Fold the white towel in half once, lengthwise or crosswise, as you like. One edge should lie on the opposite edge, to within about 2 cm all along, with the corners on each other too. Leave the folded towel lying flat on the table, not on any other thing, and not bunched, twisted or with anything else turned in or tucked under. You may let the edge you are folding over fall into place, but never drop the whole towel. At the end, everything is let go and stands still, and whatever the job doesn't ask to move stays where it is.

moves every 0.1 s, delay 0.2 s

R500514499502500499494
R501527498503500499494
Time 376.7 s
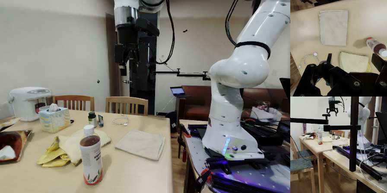C513 R489506366502600508463508407089e606419358

R501553497506500497481
R501572497509501497486
R501586497512502496475
R501591497512502496486
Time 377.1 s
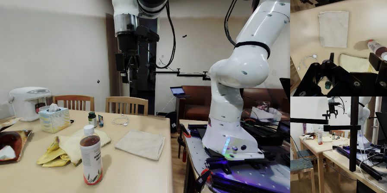C513 R490515365504599510464511407074e603419358

R500592497512502496474
R498591498511502496484
R497590498511502496473
R496591496510502496482
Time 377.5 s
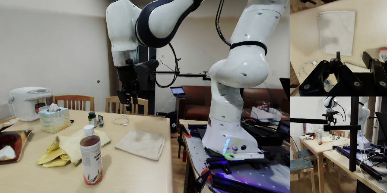C513 R492541363509597522464524410050e589418358

R496585495509502496490
R495578494507502496500
R491564494506502497500
R488554494505502498500
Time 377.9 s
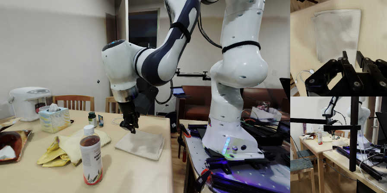C513 R494567363514593533465536413027e567421361

R487540495504502500500
R488530497503501501500
R489518499
R489509500
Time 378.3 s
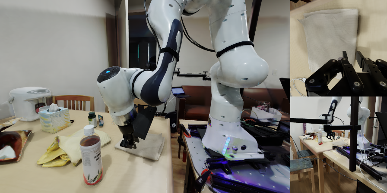C513 R494584361518591538466542416027e550429364

R490503500
R490500501
R491499501
R492500501
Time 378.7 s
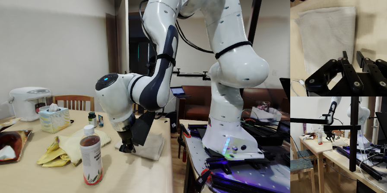C513 R494586361518591538466542416027e546431365

R494500501
R496501500
R498501500
hold
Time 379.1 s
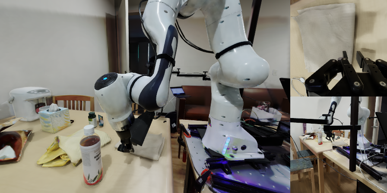C513 R492586361516591539465542416027e546431364

hold
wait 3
R501506502
R502511504
R503515505
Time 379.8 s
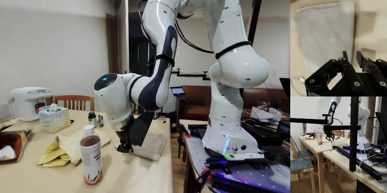C513 R491586361516591539465542416027e545431364

R504515504
R503513504
R502511503
R501509503
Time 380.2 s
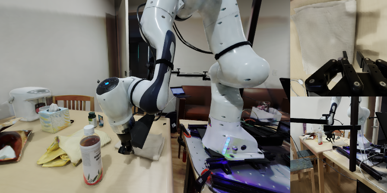C513 R492590363516591539465542416027e543433365

R501508503
R500506502
R500503501
hold
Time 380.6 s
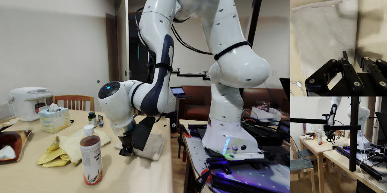C513 R493593364516591539465542416027e541434366

R500501500
R500502500
R500502500500500500473
R500502500500500500473
